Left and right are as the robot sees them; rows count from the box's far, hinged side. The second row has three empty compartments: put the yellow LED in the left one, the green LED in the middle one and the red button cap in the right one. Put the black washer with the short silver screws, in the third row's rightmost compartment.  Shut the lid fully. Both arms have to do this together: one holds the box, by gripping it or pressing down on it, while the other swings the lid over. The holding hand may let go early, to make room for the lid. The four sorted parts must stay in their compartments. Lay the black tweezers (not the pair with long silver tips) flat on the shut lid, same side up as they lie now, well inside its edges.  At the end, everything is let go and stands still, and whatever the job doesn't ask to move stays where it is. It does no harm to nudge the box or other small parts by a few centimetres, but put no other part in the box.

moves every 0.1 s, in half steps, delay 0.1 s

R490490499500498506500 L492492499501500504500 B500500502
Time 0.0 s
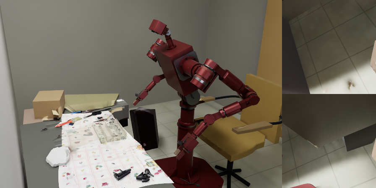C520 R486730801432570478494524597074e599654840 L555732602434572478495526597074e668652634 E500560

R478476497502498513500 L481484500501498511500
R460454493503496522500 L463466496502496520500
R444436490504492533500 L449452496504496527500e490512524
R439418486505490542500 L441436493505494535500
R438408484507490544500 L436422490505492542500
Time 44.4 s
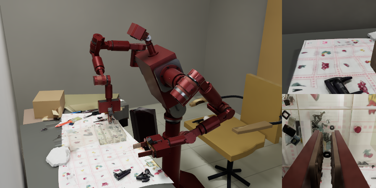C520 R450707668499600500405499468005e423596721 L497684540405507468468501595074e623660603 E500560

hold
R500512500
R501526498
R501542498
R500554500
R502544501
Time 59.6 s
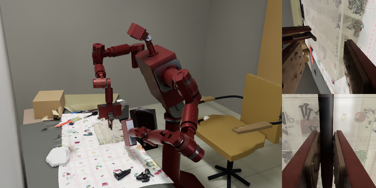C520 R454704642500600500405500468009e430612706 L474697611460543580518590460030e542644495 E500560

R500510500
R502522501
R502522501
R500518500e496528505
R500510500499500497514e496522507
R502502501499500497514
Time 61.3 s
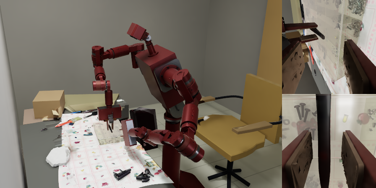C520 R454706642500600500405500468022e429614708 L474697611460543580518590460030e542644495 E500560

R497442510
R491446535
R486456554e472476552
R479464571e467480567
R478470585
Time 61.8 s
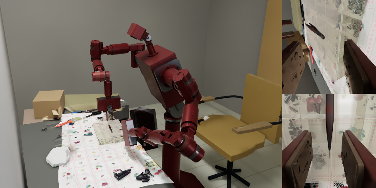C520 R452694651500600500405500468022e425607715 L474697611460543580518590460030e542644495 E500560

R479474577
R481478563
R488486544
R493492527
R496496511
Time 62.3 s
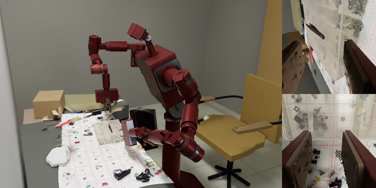C520 R447688668500600500405500468022e419602731 L474697611460543580518590460030e542644495 E500560

hold
hold
hold
hold
hold
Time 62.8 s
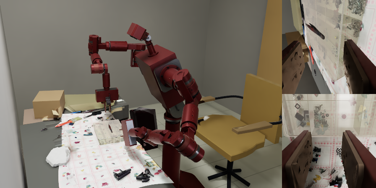C520 R448688669500600500405500468022e419601732 L474697611460543580518590460030e542644495 E500560

hold
hold
hold
hold
hold
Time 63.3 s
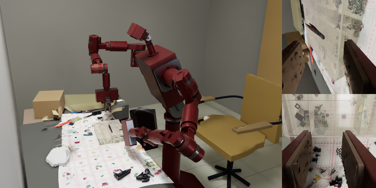C520 R448688669500600500405500468022e419601732 L474697611460543580518590460030e542644495 E500560

hold
hold
hold
hold
hold
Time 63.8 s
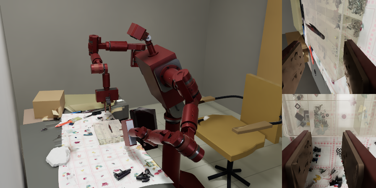C520 R448688669500600500405500468022e419601732 L474697611460543580518590460030e542644495 E500560

done
